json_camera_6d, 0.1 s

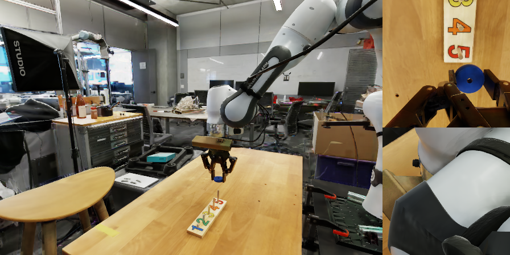R 105 194 782, 2 98 18, -87 -7 48, 38. Camera 453, 0 -98 -20
{"arm": {"position": [0.105, 0.194, 0.782], "rotation": [-0.486, 0.170, -0.857, -0.874, -0.068, 0.482], "gripper": 0.038}}

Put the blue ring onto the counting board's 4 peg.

{"arm": {"position": [0.090, 0.199, 0.751], "rotation": [-0.493, 0.175, -0.852, -0.870, -0.094, 0.484], "gripper": 0.000}}
